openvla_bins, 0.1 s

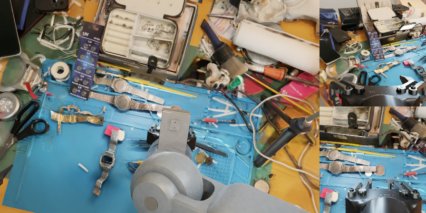R 28 38 734, 6 -24 97, 99 13 -3, 34. L -322 81 644, 49 -52 70, 81 58 -13, 103. Camera 770, 0 -22 -98

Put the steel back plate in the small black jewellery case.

128 127 130 128 128 128 84 128 128 128 128 128 128 255
